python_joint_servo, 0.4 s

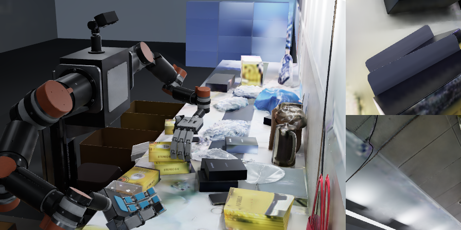R joints 124 -27 44 59 -50 81 118, 420 -534 242, 81 34 47, 28 -94 19, 140, tips -102 -35 149, -164 -201 127, -133 -216 126, -105 -236 123. L joints -120 -47 -48 87 45 70 94, 301 278 89, 0 1 -100, 40 -92 -1, 112, tips -102 41 146, -146 189 136, -108 192 140, -68 188 140. Camera 777 -1697 908, -24 92 -30, 97 25 0
right.servo_j([2.169, -0.468, 0.766, 1.024, -0.867, 1.421, 2.068])
right.gripper.move(0.140)
right.move_thumb(-0.102, -0.035, 0.149)
right.move_index(-0.164, -0.201, 0.127)
right.move_middle(-0.133, -0.216, 0.126)
right.move_ring(-0.105, -0.236, 0.123)
left.servo_j([-2.086, -0.825, -0.839, 1.516, 0.781, 1.227, 1.635])
left.gripper.move(0.112)
left.move_thumb(-0.102, 0.041, 0.146)
left.move_index(-0.146, 0.189, 0.136)
left.move_middle(-0.108, 0.192, 0.140)
left.move_ring(-0.068, 0.188, 0.140)

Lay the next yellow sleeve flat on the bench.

right.gripper.move(0.142)
right.move_ring(-0.104, -0.235, 0.124)
left.servo_j([-2.112, -0.785, -0.833, 1.596, 0.761, 1.186, 1.576])
left.gripper.move(0.109)
